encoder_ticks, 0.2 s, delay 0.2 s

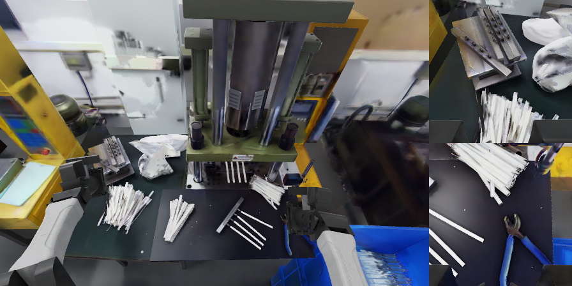R joints -11 61 51 -50 -6 -10, 222 -315 187, 49 0 -87, 0 -100 -1, 27. L joints 19 82 60 -18 5 5, 372 396 209, 75 16 -65, 21 -98 -1, 19. Camera -47 -7 909, 69 -4 -72, -2 -100 3
1917,2745,2624,1474,1982,1938,27,2260,2980,2726,1843,2107,2101,19

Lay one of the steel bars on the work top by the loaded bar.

1917,2745,2624,1474,1982,1938,27,2194,3097,2869,1843,1894,1925,20
